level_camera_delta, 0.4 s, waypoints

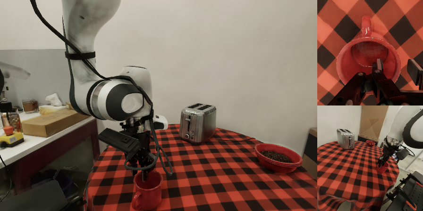R -63 349 444, -1 100 0, -78 0 63, 43. Camera 424, 0 25 97, 100 0 0

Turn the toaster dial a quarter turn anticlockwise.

R531429534515506503499
